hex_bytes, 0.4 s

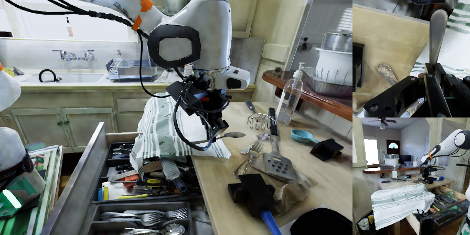R 115 283 431, 14 99 8, -34 -2 94, 10. Camera 370, 2 45 89, 100 -4 0

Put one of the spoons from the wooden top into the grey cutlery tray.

D0664276286C7F399CFE9
